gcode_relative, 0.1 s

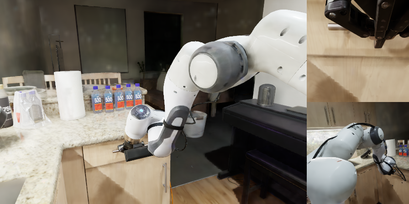R 793 171 -103, 61 -5 -79, -6 -100 1, 0. Camera 1 427 358, 87 -43 -24, -45 -89 -1

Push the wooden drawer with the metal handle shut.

G91 G1 X2.9 Y0.0 Z-0.1
